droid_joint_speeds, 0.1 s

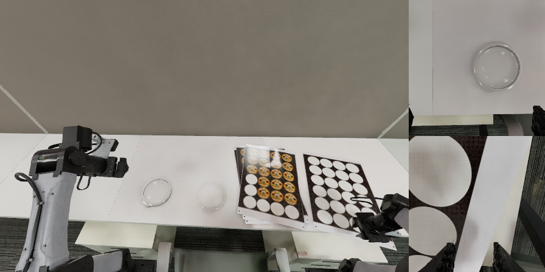R joints -40 78 42 -49 -1 48, 168 -539 50, 7 -4 -100, -100 -1 -7, 33. L joints 12 77 100 -85 7 12, 275 440 324, 48 -1 -88, -3 -100 0, 94. Camera -55 75 856, 69 5 -73, 4 -100 -2

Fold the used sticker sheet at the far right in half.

[-0.09, 0.14, 0.04, 0.01, 0.01, 0.25, 0.66, 0.00, 0.00, 0.00, 0.00, 0.00, 0.00, 0.00]
